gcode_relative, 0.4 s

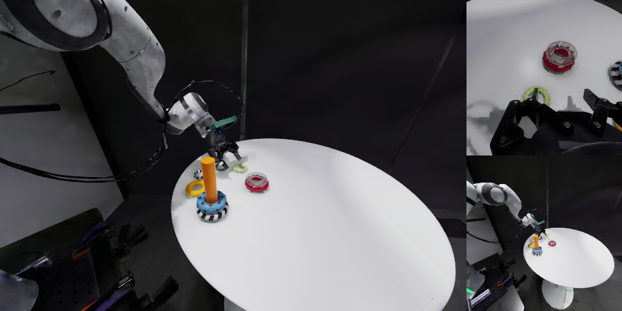R 671 19 56, 12 -70 -70, -99 -17 0, 88. Camera 255 -416 428, 60 64 -48, 72 -69 -2

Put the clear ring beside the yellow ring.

G91 G1 X-0.2 Y-34.4 Z-1.8 A0.0 B0.0 C0.0 S88.0
